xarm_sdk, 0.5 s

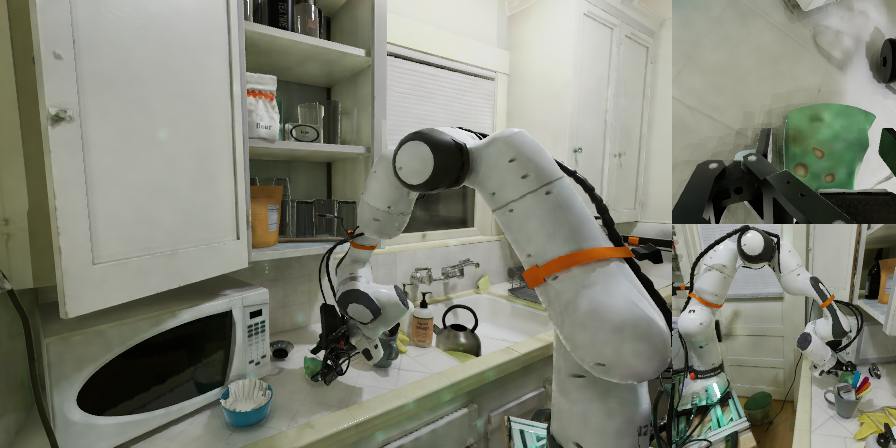R 577 -229 33, 73 -1 -69, 42 -78 46, 81. Camera 170 557 519, 39 -92 -9, -92 -39 0
arm.set_servo_cartesian([576.9, -229.0, 33.1, 146.0, -34.2, 49.4])
arm.set_gripper_position(775)

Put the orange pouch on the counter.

arm.set_servo_cartesian([551.7, -226.4, 77.7, 146.0, -34.6, 49.4])
arm.set_gripper_position(767)
